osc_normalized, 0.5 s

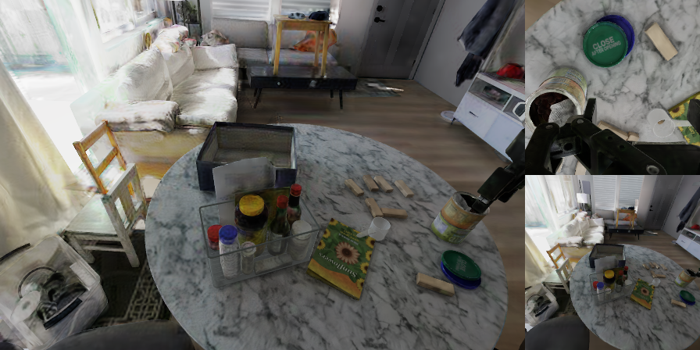R 363 -195 208, 1 5 -100, 22 97 5, 87. Camera 374 431 566, 59 -51 -62, -62 -78 5

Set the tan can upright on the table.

[-0.010, -0.291, -0.137, -0.028, 0.005, -0.113, -0.99]
